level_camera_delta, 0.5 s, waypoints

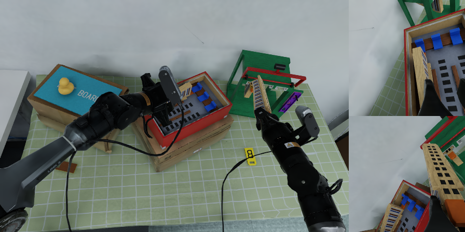R 284 531 330, -10 38 92, 65 73 -23, 18. L 39 550 387, 55 59 60, 45 40 -80, 31. Camera 849, 8 86 51, 100 -9 0

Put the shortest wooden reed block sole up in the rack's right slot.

R625552505504526434486 L496526546451495490498
